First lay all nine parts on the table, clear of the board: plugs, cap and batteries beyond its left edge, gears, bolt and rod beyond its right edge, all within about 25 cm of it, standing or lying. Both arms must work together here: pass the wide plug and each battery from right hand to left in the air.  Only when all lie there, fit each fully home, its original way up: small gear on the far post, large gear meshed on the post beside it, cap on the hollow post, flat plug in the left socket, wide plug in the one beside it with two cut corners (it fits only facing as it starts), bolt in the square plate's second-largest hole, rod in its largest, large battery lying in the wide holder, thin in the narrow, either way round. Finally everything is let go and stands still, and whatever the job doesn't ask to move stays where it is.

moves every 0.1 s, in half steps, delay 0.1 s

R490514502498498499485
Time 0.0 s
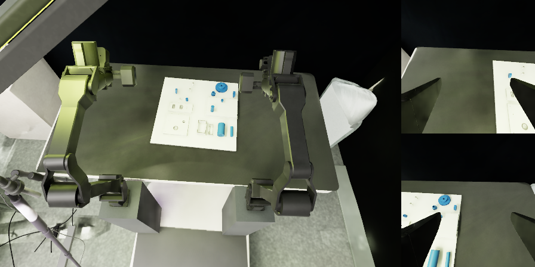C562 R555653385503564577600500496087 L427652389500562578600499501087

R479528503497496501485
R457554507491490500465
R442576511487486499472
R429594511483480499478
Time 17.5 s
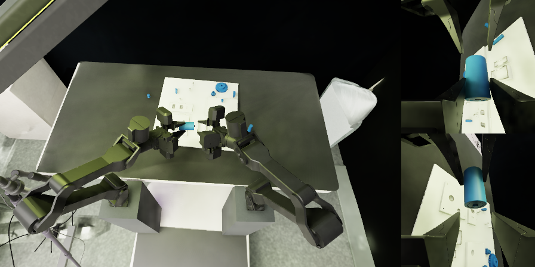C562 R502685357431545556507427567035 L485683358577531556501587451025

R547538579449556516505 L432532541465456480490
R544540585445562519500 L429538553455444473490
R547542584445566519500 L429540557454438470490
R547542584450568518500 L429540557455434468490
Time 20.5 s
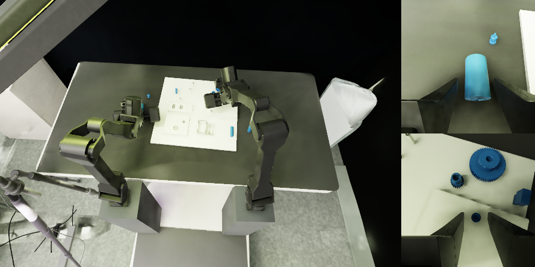C562 R526714409488585551598501522029 L434718394491564577599498513045

R499502502500500500472 L500480496
R500502500500500500471 L500468491
R500500500500500500486 L502464492
R500500500500500500493 L501470494
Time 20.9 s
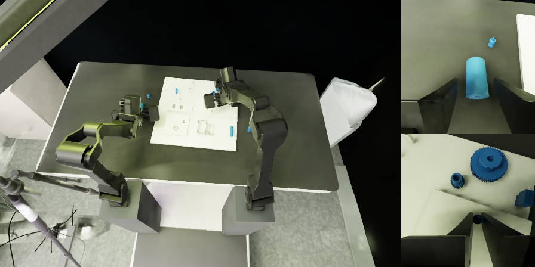C562 R526714409488585551598501522008 L434714393491564577599498513044

R500502500500500500493 L501482498
R500500500500500500493 L500492500
hold
hold
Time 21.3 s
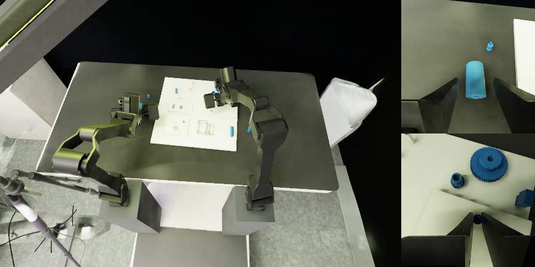C562 R526714409488585551598501522008 L434711392491564577599498513044

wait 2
R500498500 L516494512496502498492
R500494500 L534488522494504499492
R500486500 L567488542485508500494
R500478500 L592490558477512498500
R509462495 L610490571470514497500
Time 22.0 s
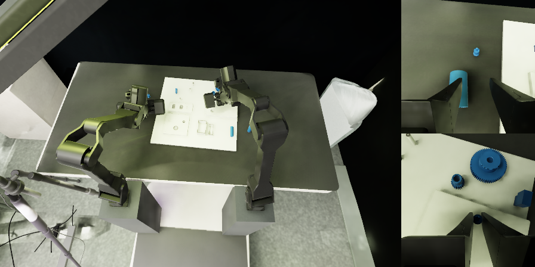C562 R526713409488585551598501522008 L443709398494569572600498509032

R518450491500502500493 L613494575466516497500
R548446474500512500493 L607498569469514501500
R572450459500518500493 L599498562473512501500
R599474444498528499493 L567502545484508501500
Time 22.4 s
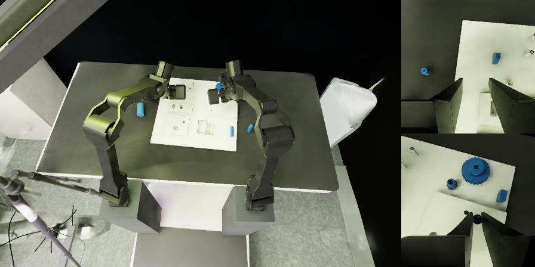C562 R532703406490585552598501517008 L465709412501583556600499500032

R610492439498532499493 L545500527491504500500
R605514441500530500493 L516502512
R592526448500526500493 L505502504
R563548463500516500493
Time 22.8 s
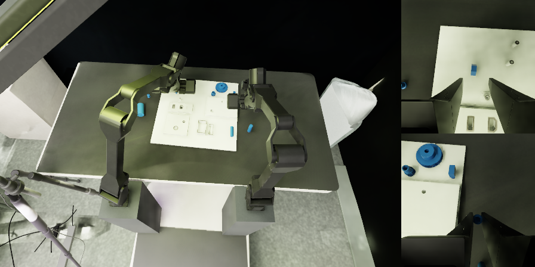C562 R553702394501585552600501496008 L473709417502586550600499497032

R541560477500510500493
R521556488
R512546492
R504528495
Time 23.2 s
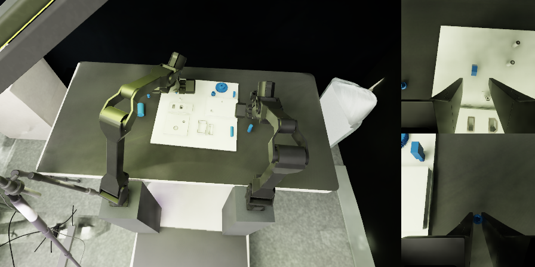C562 R561712390505585552599501489008 L473709417502587550600499497032

R501518498
R500506500
hold
hold
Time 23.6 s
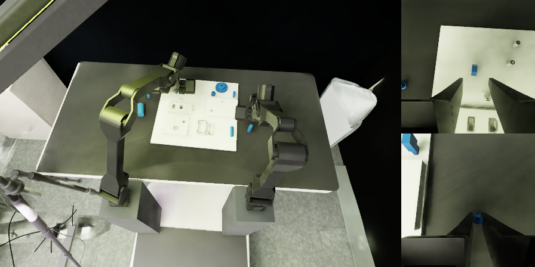C562 R561715390505585552599501489008 L473709417502587550600499497032

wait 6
L500506509500506500500
R500502500 L502514514500512500500
L501522522500514500494
R501504498 L502526523500512500494
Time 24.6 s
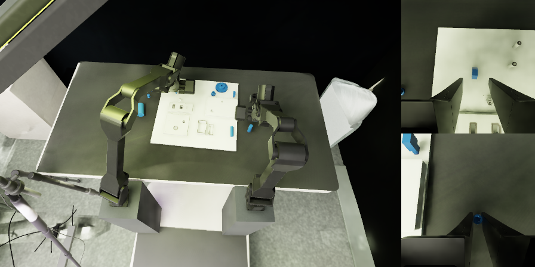C562 R561715390505585552599501490008 L473711419505587550600499493030

R500502500500500500518 L502526519500506500500
R500502500500500500518 L502524514
R500498500500500500516 L501516507
R501496498 L500506504
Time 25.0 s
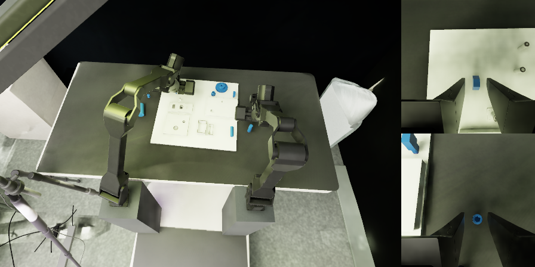C562 R561716389505585552599501490026 L473716423507587550599499489027

R496476494 L502502501500500500473
R493458490 L500502500500500500473
R478446472505500498513 L500502500500500500489
R461446455508498497513 L498500499499500502495
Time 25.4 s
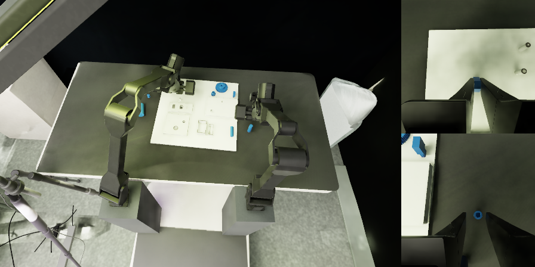C562 R560710388505585552600501490028 L473717423507586550599499489006

R437462431514498498506 L500500500499500502495
R423478418521498499500 L500500500500500500495
R420500412524496500500
R423508418525496503500
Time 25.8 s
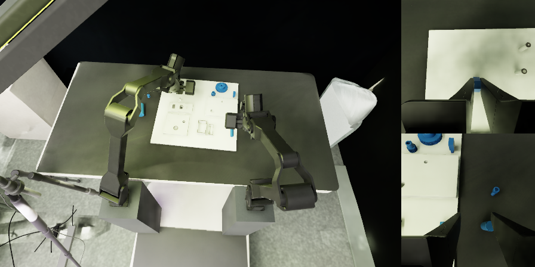C562 R547704374505579562600500493037 L473717423507587550599499489006

R440526435518498504500
R453538449514500504500
R474534470508500502500
R484528482
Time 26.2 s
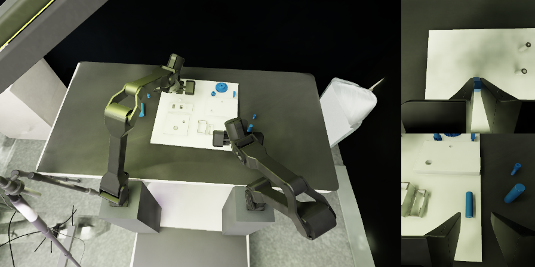C562 R536709361503571571600502494037 L473717423507586550599499489006

R495512496
R499506497
hold
hold
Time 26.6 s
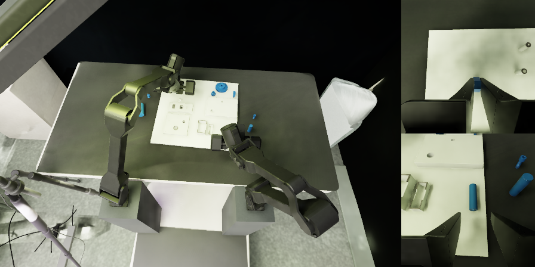C562 R535711360503570571600502494037 L473717423507586550599499489006

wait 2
R498504510502500501500 L500492500
R500508520503502499500 L500484500
R500516529503502499494 L487468505
R501520531503500499494 L473456510
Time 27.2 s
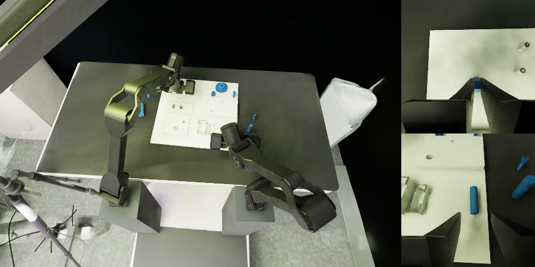C562 R535713362503569572600502494035 L473715423506587549599499489006

R501520527 L442458521
R500520520 L415470531
R500514509 L398490539
R500506504 L396504540500498500495
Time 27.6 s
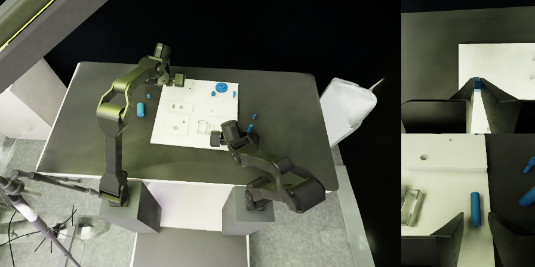C562 R535716367504568573600501494030 L460708428506587550599499489006

R501502503500500500471 L414522533
R500502500500500500471 L435534527
R500502500500500500484 L465538514
R500502500498500499491 L481538507
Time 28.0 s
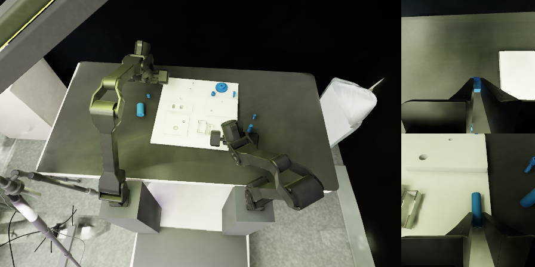C562 R535717368504568573600502494010 L444713434506587550600499490006

R500502500498500499491 L495526502
R498500499500500500491 L499516502
L500508500
hold
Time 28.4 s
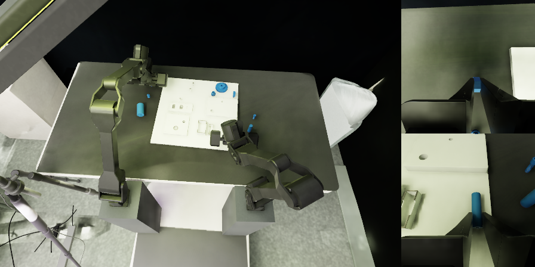C562 R535717368504568573600501494010 L442717435506587550599499490006

hold
hold
R500490500
R500482500 L498504499
R487462499502492496491
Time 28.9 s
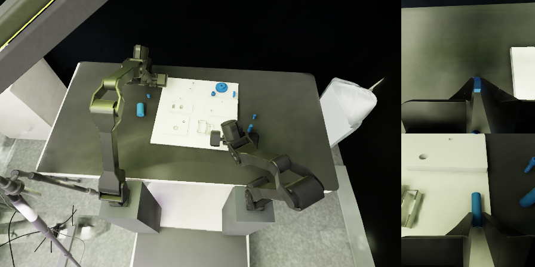C562 R535716367504569572600501494010 L442718435506587550599498490006

R476446495505482494491 L501504498501500503495
R455440492509460485491 L500502500501500503517
R442446488513444477491 L500500500500500500517
R437454488519430474491 L500496500500500500515
